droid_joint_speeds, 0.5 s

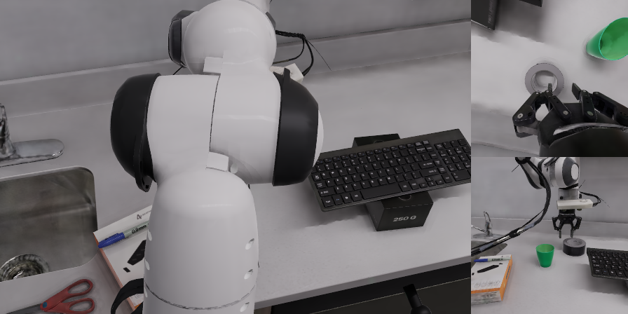R joints -24 24 4 -98 -2 123 -35, 620 -237 89, 0 -1 -100, -25 97 -1, 50. Camera -194 11 874, 66 -19 -72, -27 -96 1

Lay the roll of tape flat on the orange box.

[0.01, 0.09, -0.01, -0.05, 0.00, 0.14, 0.00, 0.39]
